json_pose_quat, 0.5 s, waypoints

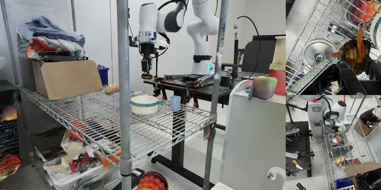R 631 94 145, 1 -1 -100, 80 60 0, 26. Camera 1252 810 293, -62 -74 -25, -77 64 0
{"arm": {"position": [0.631, 0.094, 0.145], "rotation": [0.006, 0.449, 0.894, -0.001], "gripper": 0.026}}

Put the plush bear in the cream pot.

{"arm": {"position": [0.729, 0.176, 0.103], "rotation": [-0.003, 0.437, 0.900, 0.000], "gripper": 0.000}}
